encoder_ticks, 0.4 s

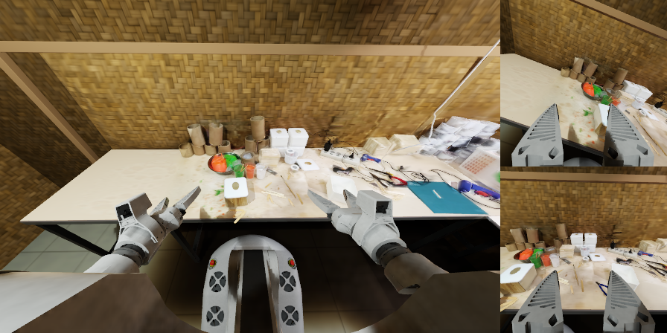R joints -144 4 9 -167 4 -25 7, 212 -262 233, 93 0 -38, 1 -100 1, 119. L joints 141 -18 -10 -167 -17 32 -10, 211 265 221, 92 1 -39, 15 -94 32, 119. Base. Camera -106 22 637, 75 -1 -66, 0 -100 1
411,2097,2155,152,2096,1766,2132,119,3652,1843,1939,153,1850,2410,1932,119,0,0,2048

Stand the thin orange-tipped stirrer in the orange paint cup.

411,2097,2155,152,2096,1766,2132,119,3652,1843,1939,153,1850,2410,1932,119,10,17,2048
